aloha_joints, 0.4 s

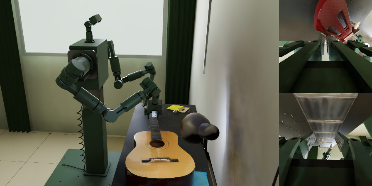R joints 138 -99 61 70 53 -94 -54, 431 -50 86, -9 64 -76, -99 -14 0, 51. L joints -101 -95 85 -102 -58 114 -61, 354 193 73, -13 -84 -52, 69 -45 57, 5. Camera 522 -1773 891, -10 93 -34, 99 11 0
[-1.760, -1.650, 1.482, -1.774, -1.018, 1.982, -1.056, 0.06, 2.412, -1.735, 1.063, 1.224, 0.918, -1.649, -0.939, 0.60]

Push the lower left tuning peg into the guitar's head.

[-1.764, -1.615, 1.372, -1.572, -1.167, 1.953, -0.867, 0.00, 2.412, -1.735, 1.063, 1.224, 0.918, -1.649, -0.939, 0.53]
